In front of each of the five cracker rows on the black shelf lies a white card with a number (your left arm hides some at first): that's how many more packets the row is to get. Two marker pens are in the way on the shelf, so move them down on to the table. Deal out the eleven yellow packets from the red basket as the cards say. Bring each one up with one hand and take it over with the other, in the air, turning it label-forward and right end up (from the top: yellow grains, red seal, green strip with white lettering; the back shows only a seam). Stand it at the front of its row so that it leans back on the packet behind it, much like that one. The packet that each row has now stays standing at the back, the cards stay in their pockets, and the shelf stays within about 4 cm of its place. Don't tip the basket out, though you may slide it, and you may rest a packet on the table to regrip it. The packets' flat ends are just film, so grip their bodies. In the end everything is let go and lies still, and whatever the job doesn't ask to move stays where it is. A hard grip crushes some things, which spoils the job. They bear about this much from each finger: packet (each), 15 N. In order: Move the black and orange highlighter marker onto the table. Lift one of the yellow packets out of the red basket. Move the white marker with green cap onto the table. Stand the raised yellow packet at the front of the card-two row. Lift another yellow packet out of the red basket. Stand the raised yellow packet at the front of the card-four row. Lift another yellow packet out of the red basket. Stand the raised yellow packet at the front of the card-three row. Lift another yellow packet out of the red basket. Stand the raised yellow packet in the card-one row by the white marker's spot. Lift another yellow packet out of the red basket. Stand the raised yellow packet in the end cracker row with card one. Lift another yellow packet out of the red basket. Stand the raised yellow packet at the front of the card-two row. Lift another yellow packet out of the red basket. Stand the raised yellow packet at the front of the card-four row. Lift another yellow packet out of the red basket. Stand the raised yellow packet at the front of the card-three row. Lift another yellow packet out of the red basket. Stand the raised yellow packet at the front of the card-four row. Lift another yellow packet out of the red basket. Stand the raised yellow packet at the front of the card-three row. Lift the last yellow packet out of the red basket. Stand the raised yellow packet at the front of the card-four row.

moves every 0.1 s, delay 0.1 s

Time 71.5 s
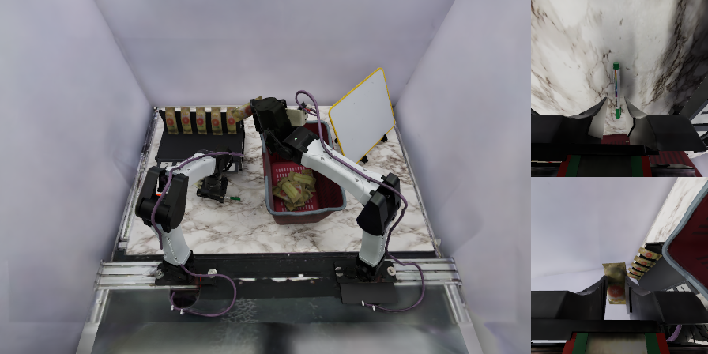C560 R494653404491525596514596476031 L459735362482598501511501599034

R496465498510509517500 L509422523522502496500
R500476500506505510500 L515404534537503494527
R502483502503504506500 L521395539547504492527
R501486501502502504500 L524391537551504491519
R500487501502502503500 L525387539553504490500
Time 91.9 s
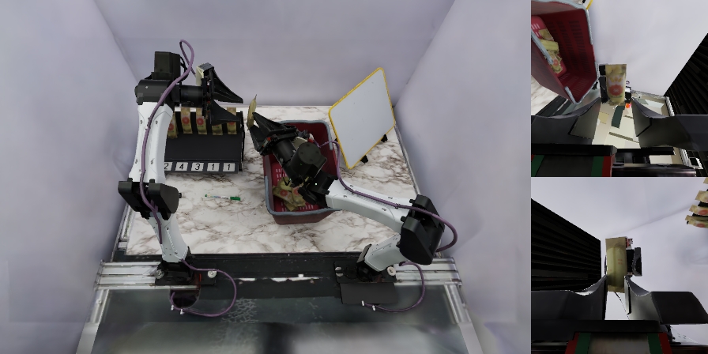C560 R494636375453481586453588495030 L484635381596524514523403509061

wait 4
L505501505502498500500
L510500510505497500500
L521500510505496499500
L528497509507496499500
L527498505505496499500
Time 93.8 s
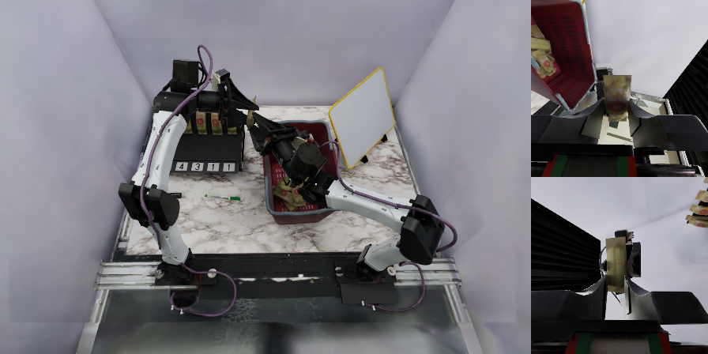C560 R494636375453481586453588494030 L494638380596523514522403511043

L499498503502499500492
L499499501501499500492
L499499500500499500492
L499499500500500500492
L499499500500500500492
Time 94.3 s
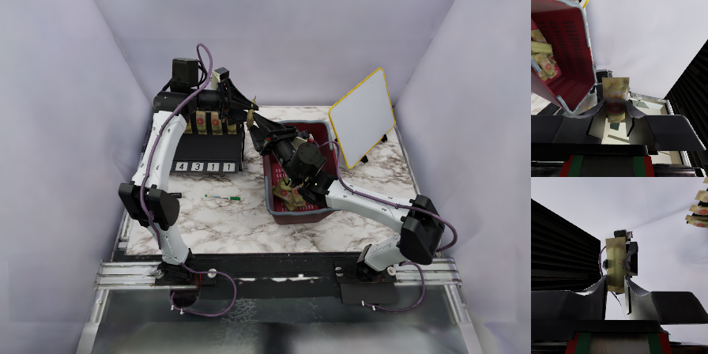C560 R494636375453481586454588494030 L495638381596523515522403510032

L499499500500500500492
L499499499500500500495
R502502499500500499523 L499500500500501500506
R504502498500501499523 L499500501
R509505493501501498519 L497500500500502499500
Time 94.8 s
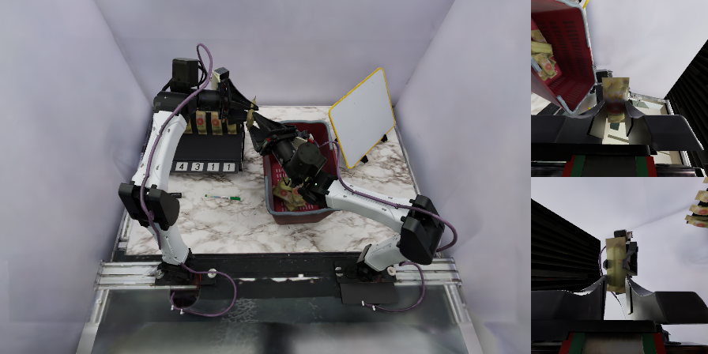C560 R494636375453481586454588494042 L495638381596523515522403510031

R513507488 L495499500499503499500
R517519478500500493500 L489501510502500501500
R520528471500499489500 L483503520505498503500
R518547475500498473500 L471519536514491509500
R516564484499498459500 L462537547521485515500
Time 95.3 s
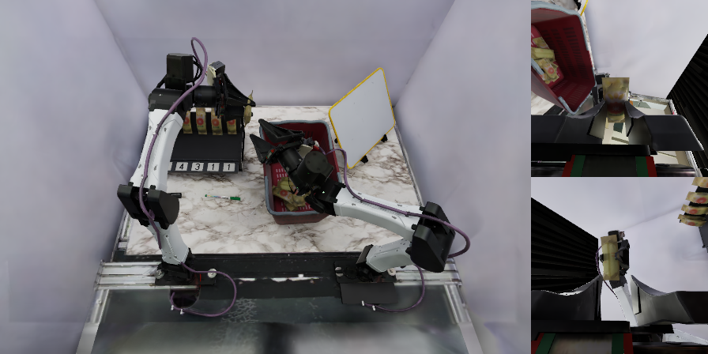C560 R498640368451483585458590493052 L492634383596523519522403503031

R517577493500496444500 L447557555528478523500
R519590495500494433500 L435567560534473529500
R526600495500491427500 L427562556539473534500
R532603493499488426500 L424551552542474537500
R536600490497484427500 L423543551543476539500
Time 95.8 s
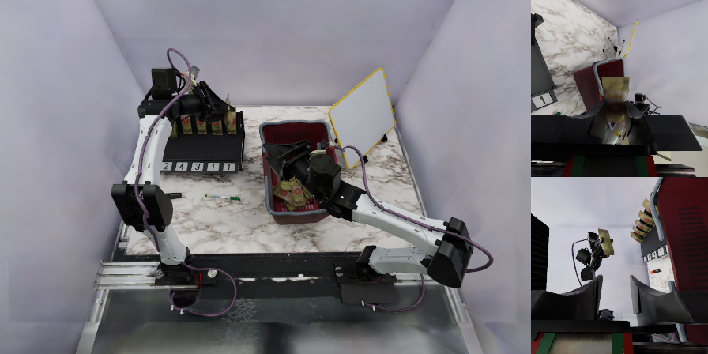C560 R505662364446515583517598493052 L471657399578537551549414489031

R541594490496482429500 L422543551541476541500
R545584490495479432500 L419547552537476543500
R547582491494477433500 L416550553534475544500
R550579492492476434500 L416544548533474545500
R551573493491476437500 L416537543532474545500
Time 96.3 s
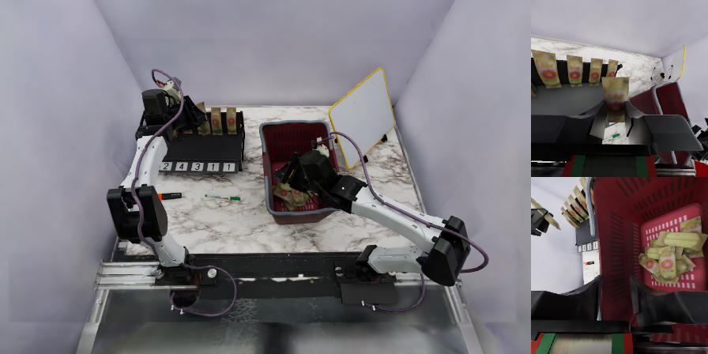C560 R518691361459558571582557501052 L445678413541540582585452481031

R545564495490477445500 L423535536527476542500
R540557499491479452500 L430536532523477538500
R531545503494486466500 L449540527513484528500
R523535506497491477500 L466544521505489518500
R517521506499497487500 L481532514501495510500
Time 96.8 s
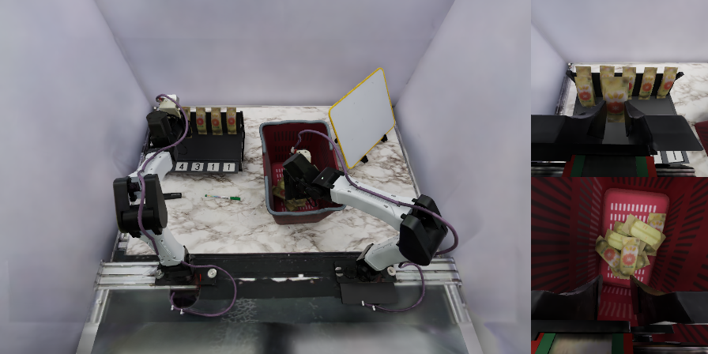C560 R528713358481582554597508522052 L424695423507528596600494495031

R514514506501500492500 L490521508500498505500
R513511505501501494500 L493515504499499503500
R512510505501502495500 L494514503
R512510505500502495500 L494515502
R512510504500502495500 L494515502
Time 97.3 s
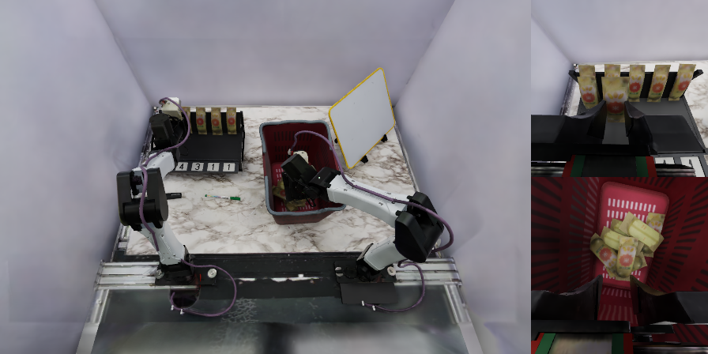C560 R529715359483583553597503525052 L422698425503527596600499497031

R512510504500502495500 L494515502
R511510503500502496500 L494515502
R508508502500501497500 L494514502
R504504501 L495510501
R500500502 L497504500
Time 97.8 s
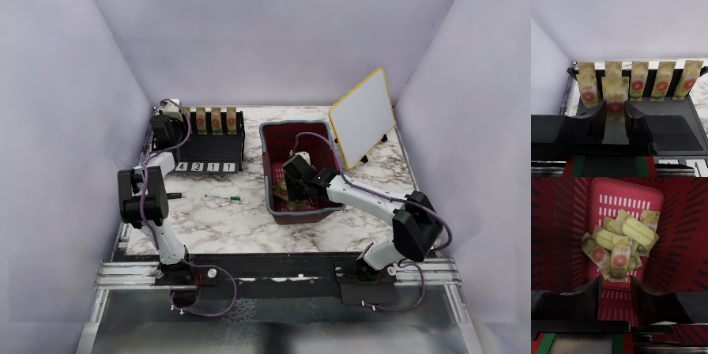C560 R532718360488584553597500524052 L421701425503529596600500497031

R499498501
hold
hold
hold
hold
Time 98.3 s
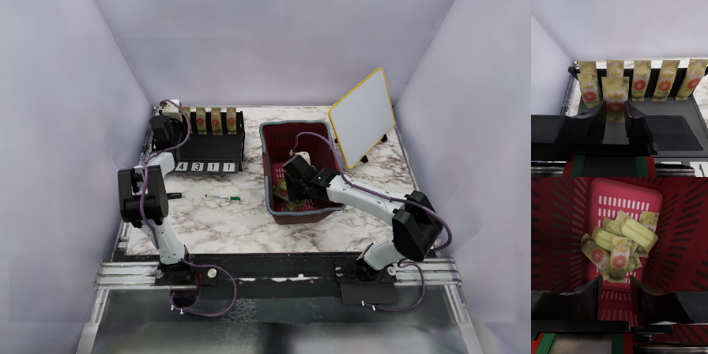C560 R532718360488584553597499524052 L420702425502529596600500498031

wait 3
R497505502500503504500 L503496506502500500500
R495510503501505507500 L504493512504500501500
R495521503500505508500 L504499521504500501500
R496529501499504507500 L504506528503499501500
R497528499499503505500 L504511528500499501500
R496525498498502504500 L506512524498500500500
R495516497498501503495 L509506517496501500500
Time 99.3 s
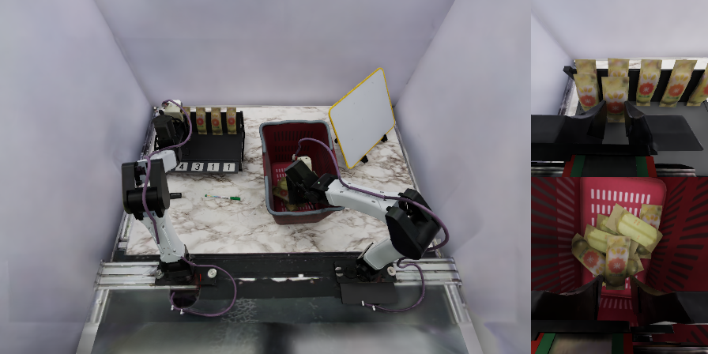C560 R534726360488583554598501520052 L418707430499530595600501500031

R495509498498501503495 L509502513495502500500
R495505497498501503492 L509500510495502500500
R496504497498501503492 L509500508495502500500
R497504496498501503492 L509501506496502500500
R497504496498500503492 L509501506497502500500
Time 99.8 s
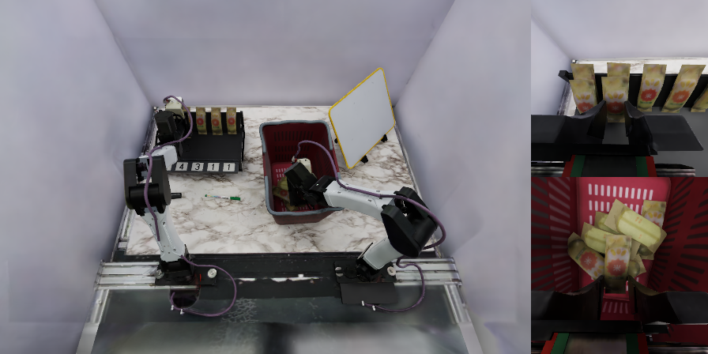C560 R534728360488583554598501520042 L418708434499533594600501501031

R497504496498500503492 L509500505
R497504496498500502492 L509500505
R497503496498500502492 L509500505499502500522
R498503496498500502492 L509500505499502500522
R498503497498500501492 L510500505499502500517
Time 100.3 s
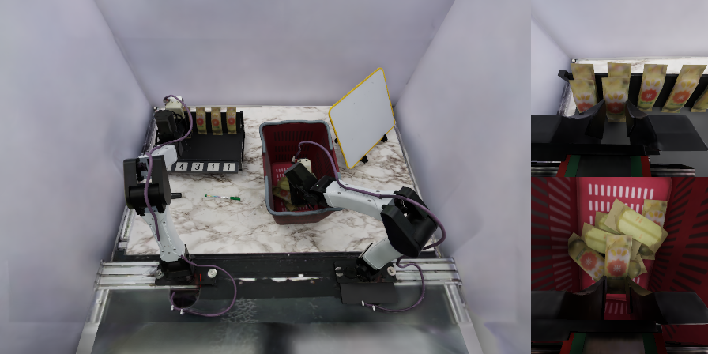C560 R533729360487583554598503519032 L418708434499534594600501501051

R499502497498500501492 L509500504
R499502497499500500495 L507500503
R499501497499499500506 L502500501
R499502497
R501494497 L499499494
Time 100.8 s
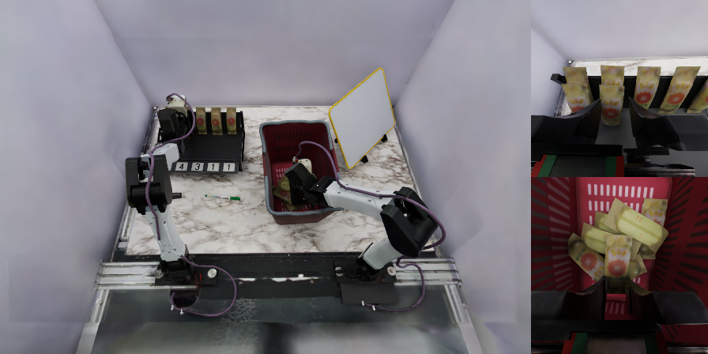C560 R533729360487583554598503518032 L421708435501534594600501499052

R503487495498499498500 L499496488499501499500
R508473495499498495500 L499490474
R512460495500497491500 L500484461498501499500
R520448502506493481500 L499475450
R525440513513489473500 L498462450502500500500
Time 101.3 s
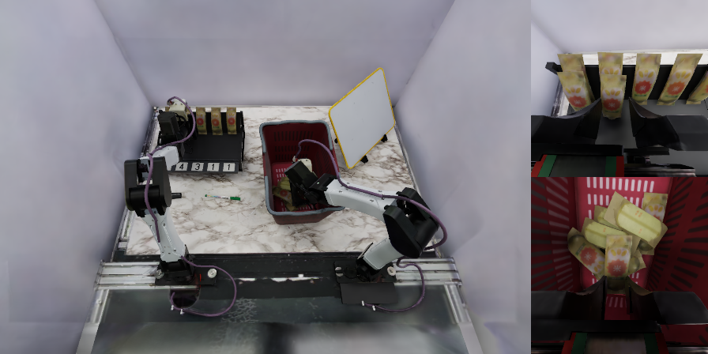C560 R534726358489586550598502519032 L422710429501539592600500498052

R530435522521482458500 L494466463504499501500
R536434526527477446500 L491478474503498501500
R535433526527475440500 L491494485
R532435524525476438500 L492505489
R522446520519483451500 L493505490
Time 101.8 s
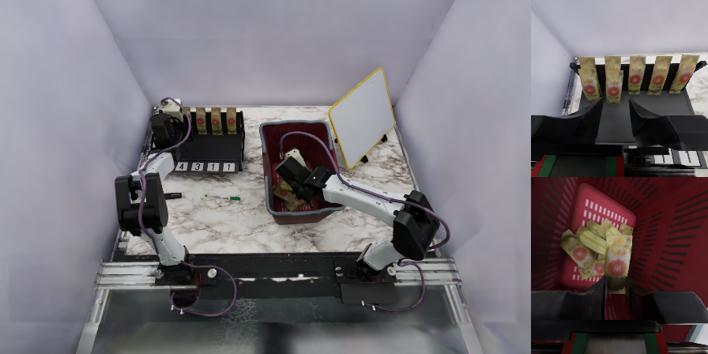C560 R540707364510573567579453540032 L422699420501535594600501498052

R513457516514488464500 L493503491
R510466512510494477500 L493502491
R509471509509497485500 L493502491
R508474508508499489500 L494500492
R506475507508500492500 L497495495
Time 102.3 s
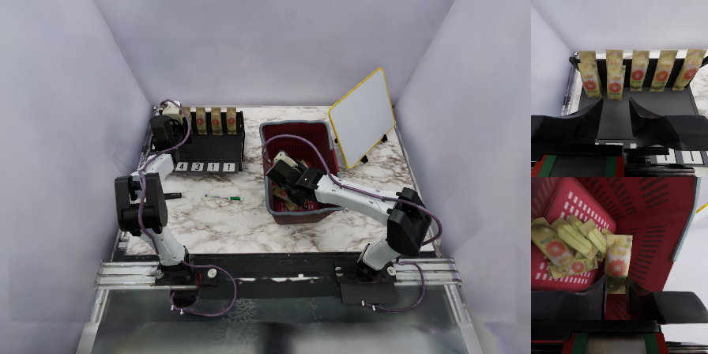C560 R541702366518566573560433545032 L420702418500537593600501500052

R505476506508500493500 L500491498
R505476506508500493500 L502492500
R505478506507501494500 L502497500
R505484505506501495500 L501501501
R505490503504502497500 L501502501
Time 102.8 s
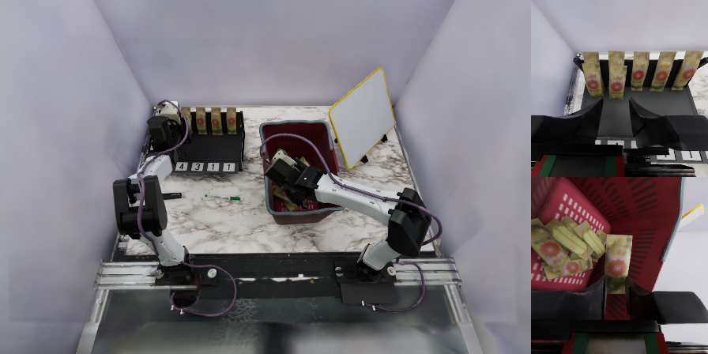C560 R541698368520562576556429543032 L420699418500535594600501500052

R504495501503501498500 L501502501
R503498500 L500502501
L500502501
L500502501
L500502501
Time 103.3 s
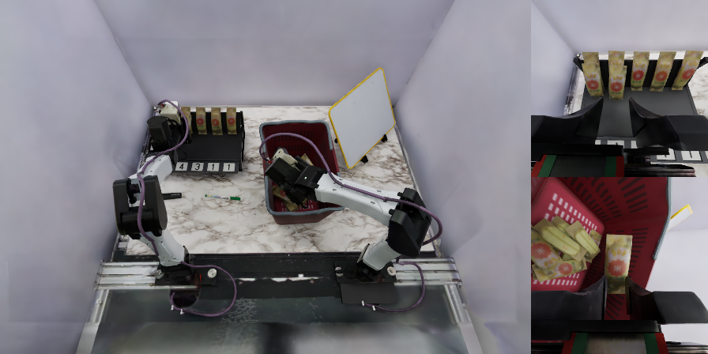C560 R543696368523559577554426540032 L420699418500535594600501500052

L500502501
L500502501
L500502501
L500502501
R499502499 L500502501
R499503499 L500502501
R499503499 L500502501
R499502500 L500502501
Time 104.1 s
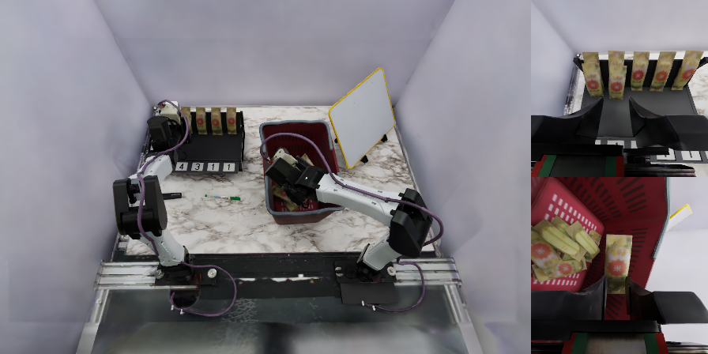C560 R543696368523559578554426540032 L420699418500535594600501500052

R499501500 L500502501
hold
hold
hold
hold
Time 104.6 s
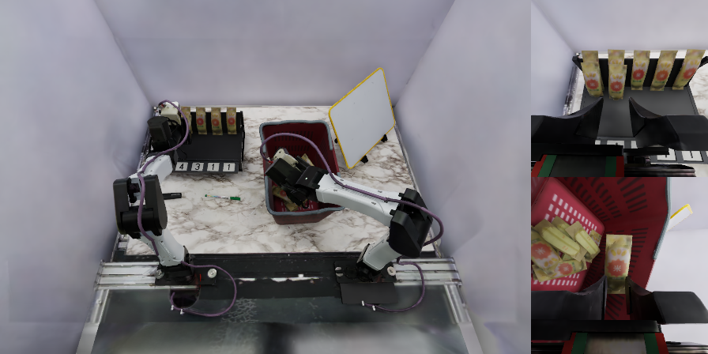C560 R543696368523559578555426540032 L420700418500536593600501500052

hold
R494497502502500501500 L514502493494502493509
R489493505504499502500 L527505485487504485509
R474481509510497502500 L551498465474507472507
R461469512514496502500 L571484447464509462500
R446456515519494502500 L585460436462509457500
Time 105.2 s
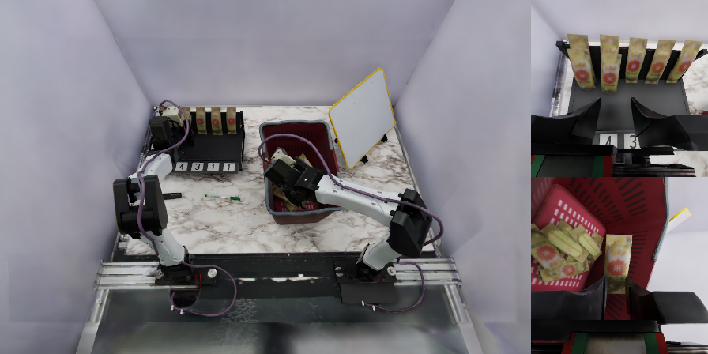C560 R539695368519557580555426539032 L425704414508548587599488498060

R438449517521494502500 L590446428461508455500
R437450515521494502500 L587449424457506456500
R436451512520495503500 L583458422452506458500
R435455509519496506500 L578463423451506462500
R434459506518496508500 L574464426452506466500
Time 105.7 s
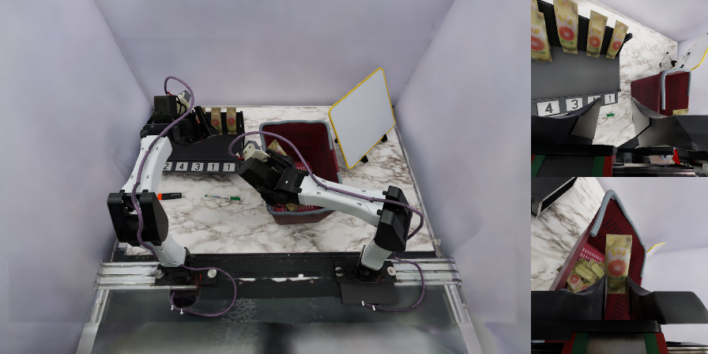C560 R515679371505540591556423530032 L455683398544564564583444500060

R434476503514496508500 L562474438460505474500
R434492500510496508500 L552481449468504480500
R449511500505497504500 L535492464479502488500
R465525501502498500500 L523496476488501494500
R484520503 L512498485493500497500
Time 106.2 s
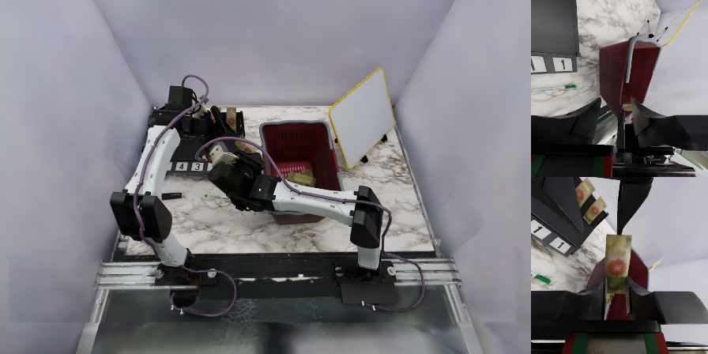C560 R490676370493529595561425527032 L475674383564567538566427517060

R494511504501502498500 L507498487495500498500
R498506504 L504499488496500499500
R499506503501502497500 L504499488496500499500
R499506503501502497500 L504499488496500499500
R499506503501502498500 L504498488496500499500
R499506503501502498500 L504498488497501499500
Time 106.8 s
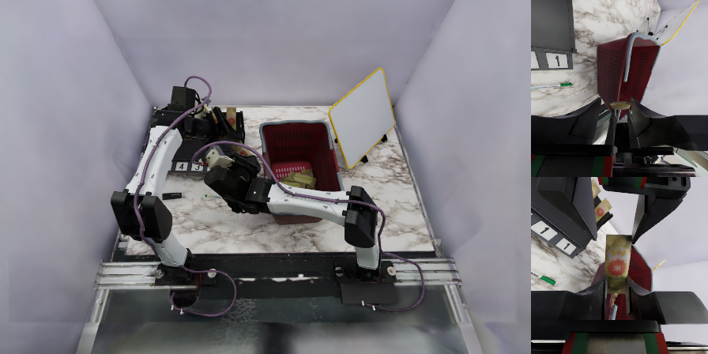C560 R489677370493529595561425527032 L476674382564567537566427518060

R499505503 L503498489497501499500
R499502503 L502497490
R500498502 L501496492
R500495502 L501496494
R500494501 L501498496
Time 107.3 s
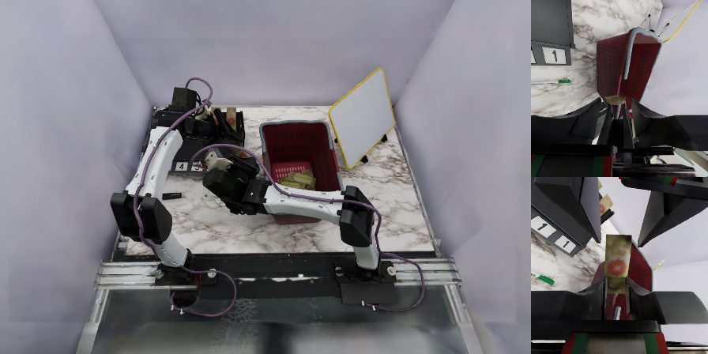C560 R488680371495529596559423526032 L476674380565567536565427520060

R500495501
R500496501
R500497501
hold
hold
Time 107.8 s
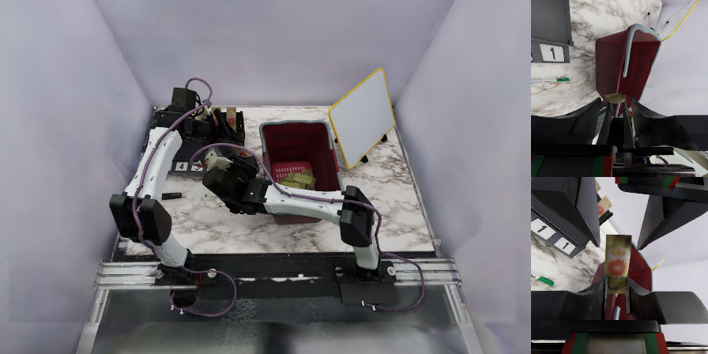C560 R488679371495528596560424525032 L477673379565567535565427520060

hold
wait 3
L503502502502499500500
L506504503503498501500
L514508499503498500500
L519507496505498500500
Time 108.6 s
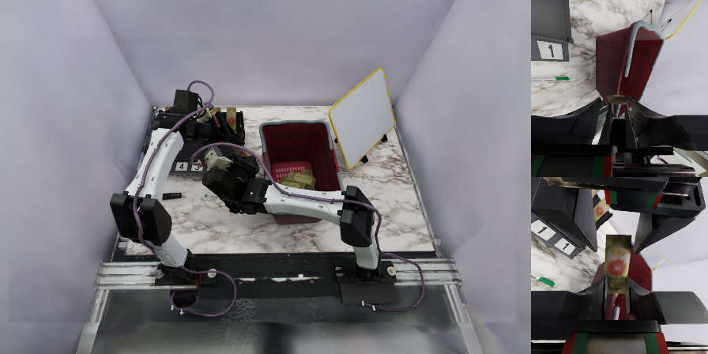C560 R488679371495528596560424525032 L478676378566568533565427521060

L517505495506498500500
L513503496505498500500
L505499503505497500495
L500498506504497501495
L498497508504497501492
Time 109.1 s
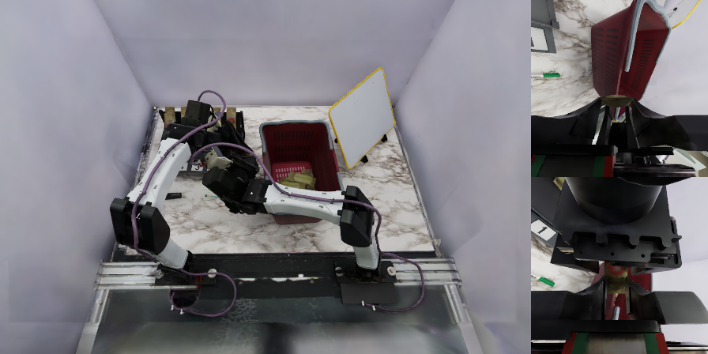C560 R488679371495528596560424525031 L485680373567567531565426521058

L498497508504497501492
L498497508504497501492
L497497507504498501492
L497497507504498502492
L498497506504498502492
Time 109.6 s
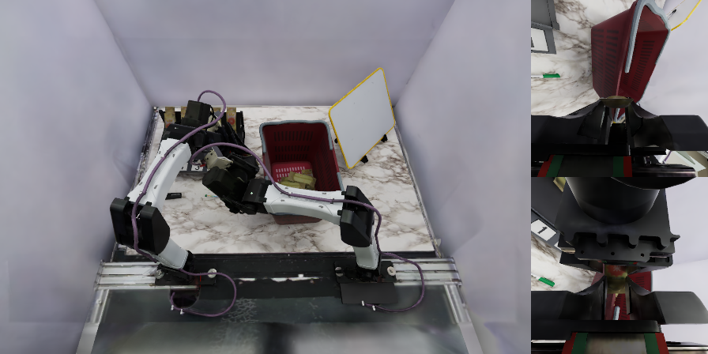C560 R488679371495528596560424525031 L485680373567567532564426521045

L498497505503498501492
L499496503503499500492
L499497502502500500492
L499499501500500500492
L500500500500500500492
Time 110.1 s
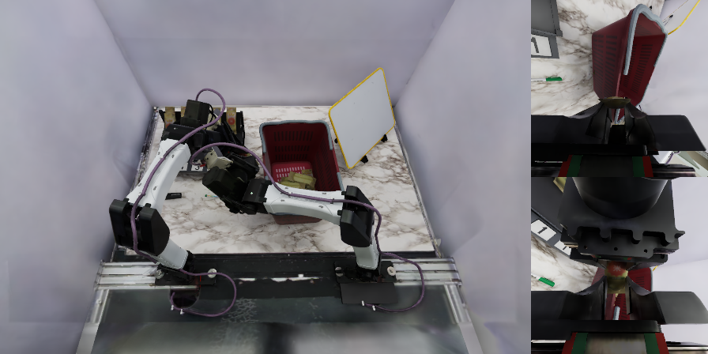C560 R488679371495528596560424525031 L484679374565567535565426519033

L500500500500500500492
L500500500500500500492
L500500500500500500495
R504498499500501498521 L500501502500500500506
R508496498501502497521 L501502503
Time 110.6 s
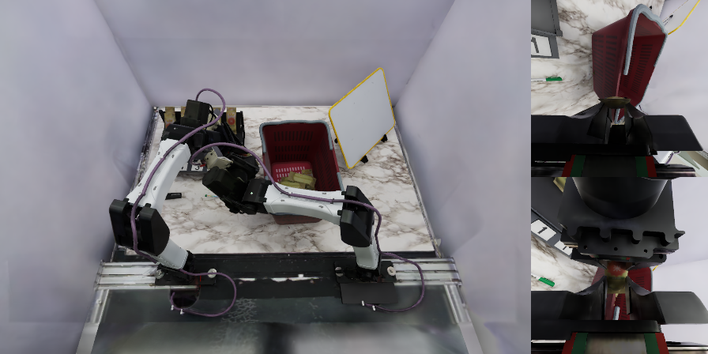C560 R488679371495528596560424525033 L484679374565567535565426519031

R509494492500503496517 L500501506501501500500
R510491485501503496500 L499501510502501500500
R508486476498501498500 L497506515501501502500
R504483467495498500500 L495511521501501504500
R516484477485492499500 L482517529502501510500
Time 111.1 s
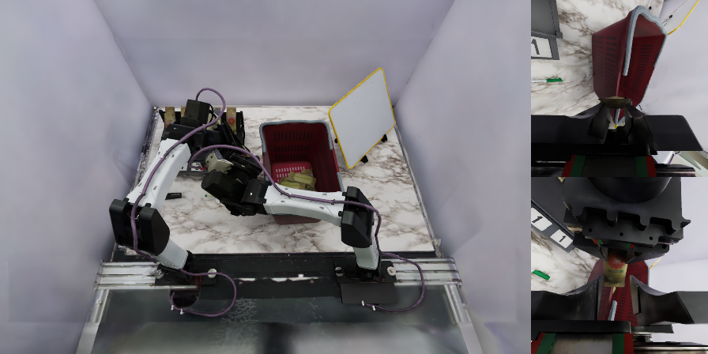C560 R490679368497531595555421527052 L484679375565567536565426518031

R530488491476487498500 L468522534504500516500
R555501506463483497500 L447526543507500525500
R573511515454483498500 L433529548508501532500
R578533519451485498500 L428532552508503535500
R572555514450486498500 L426536552507505537500
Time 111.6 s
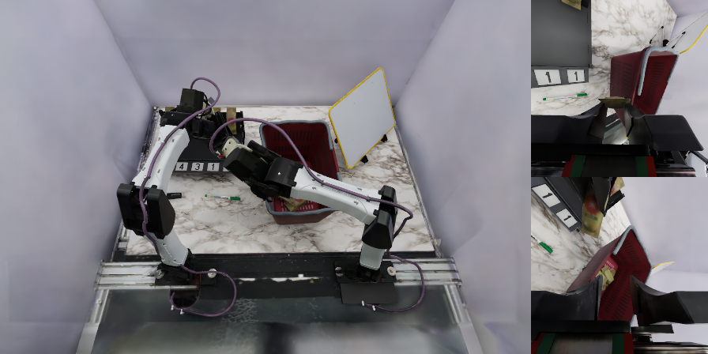C560 R505672369486557581552435555052 L471684391550575544579440512031

R558579507450486498500 L426536548504506536500
R548591505450487499500 L425534547503506536500
R542591505454488501500 L426530547503506535500
R538590508458489503500 L428529546503505535500
R528590506465487501500 L443528541501505532500
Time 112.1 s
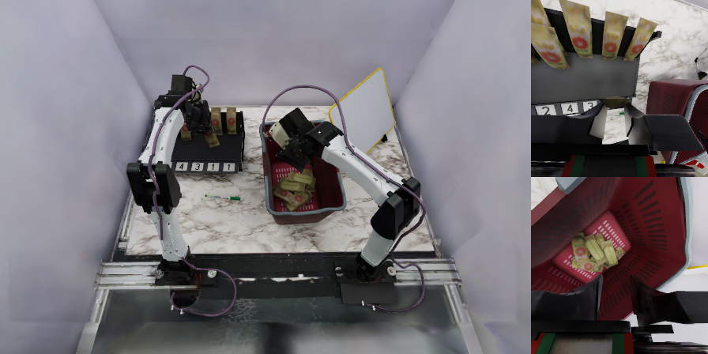C560 R534693380484590541550472582052 L447693412520583551597474504031

R520587503471486499500 L458527538500504528500
R508569498480487498500 L475523528499503519500
R500552497487490498500 L487520518497502511500
R496532496493494500500 L493515508497501505500
R496520496496497501500 L496509504497501502500
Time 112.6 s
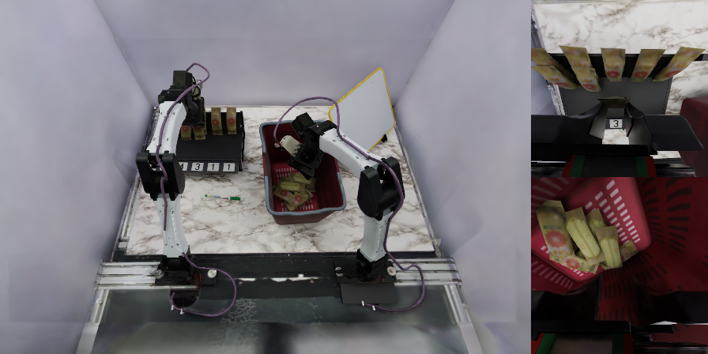C560 R543718382487598514543493590052 L435699425502584554600498499031

R497516495496498502500 L497509500497501501500
R497515494496498502500 L498509500497501501500
R497514494496498502500 L498510500497501501500
R496513494496498502500 L498510500497500501500
R496512494496498502500 L498510500497500501500
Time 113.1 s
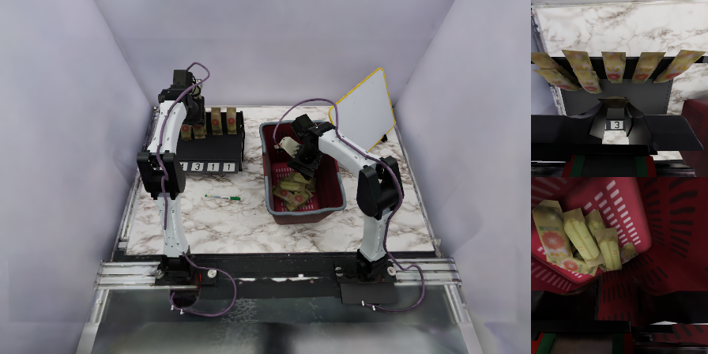C560 R543719383486598514542493591052 L435699426502584554600499499031

R497510495496498501500 L498508499
R498508496497499501500 L498504498
R499507498 L498500499
R500505499 L499497499
R500502500 L499497500
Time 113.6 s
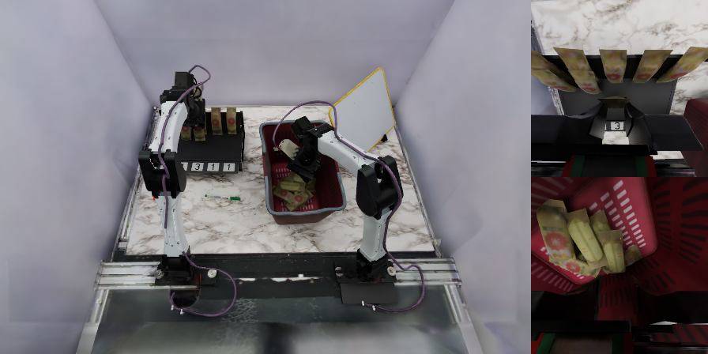C560 R542722381484598510540497591052 L435702425501586552600499498031

hold
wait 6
R499503502501499500500 L502500503500502499500
R498507504 L504503505499503497500
R499517505500497500500 L503508512499504497500
R500528504499496500500 L502518518498504497500
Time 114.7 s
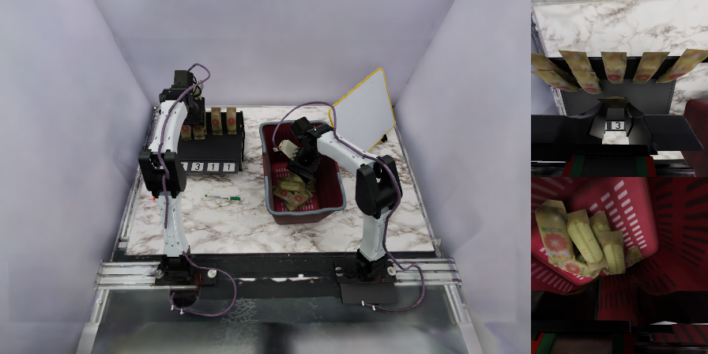C560 R542723382484598510540497592052 L435700427501585553600500498031

R501532501498496499500 L501526516495504498500
R502531498497496499500 L500528511494503498500
R502520499498498500495 L498523504493502498500
R502511499499499500495 L498517499493501498500
R502505499500499501492 L498510501495500498500
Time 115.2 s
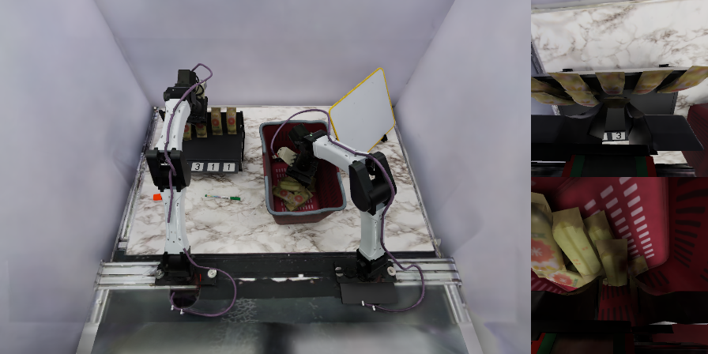C560 R542732381486599506536499593048 L436706433503586551600499494031

R503503499500500501492 L499510501496500498500
R503503498499500500492 L499511499496500498500
R502501499500500500492 L499512497496500498500
R502501500500500501492 L499510498497500498500
R502501500500500501492 L499508499
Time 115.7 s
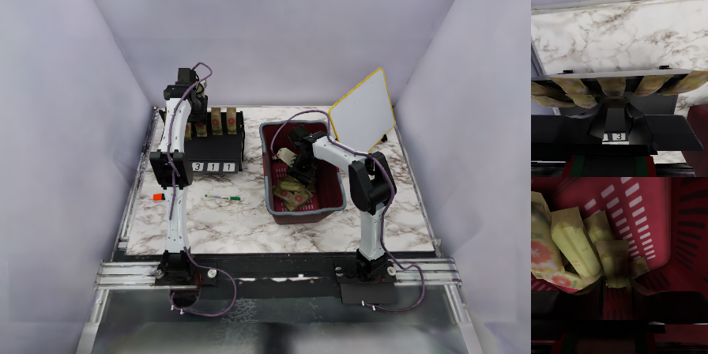C560 R542733381486599506535499594036 L436706434503586550600499494031

R502501499500501500492 L499508500498500498522
R502500499500501500492 L499508500498500498522
R502500499500501500492 L499508499498500498517
R502500499500501500492 L499509499
R502500499500501500495 L499508498
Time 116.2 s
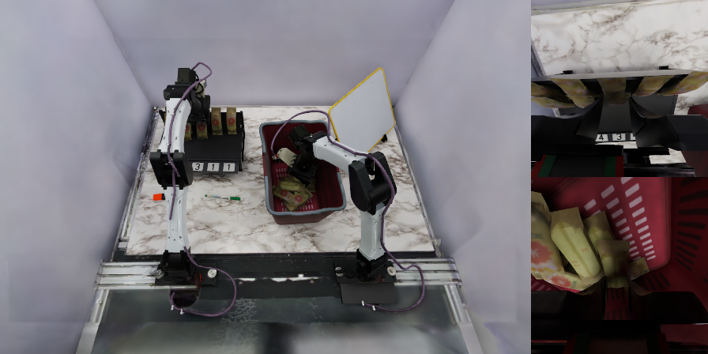C560 R542733381485599506535500594031 L435706434504586550600499494052

R502499499500501500506 L500507499
R502499499 L501507499
R502490497 L501499497
R502481495498501499500 L501491494
R500468492497503500500 L500476488502500500500
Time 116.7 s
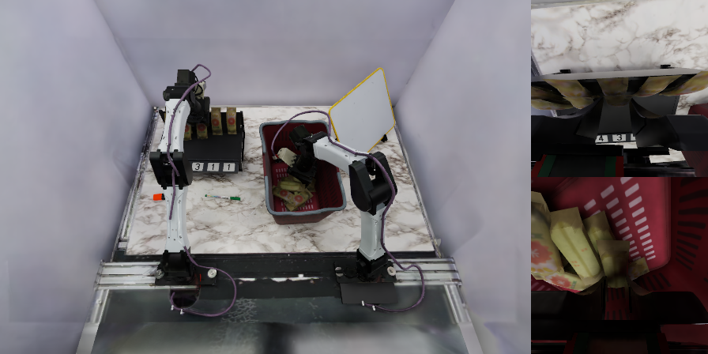C560 R542733381484599506535500594031 L435708434505587548600497494052

R498455489496505501500 L500462482
R486441487496514510500 L500441480507500500500
R474431486496522519500 L499415484514500500500
R460428476491534531500 L499419488515500501500
R451428469486542539500 L499433492513499502500
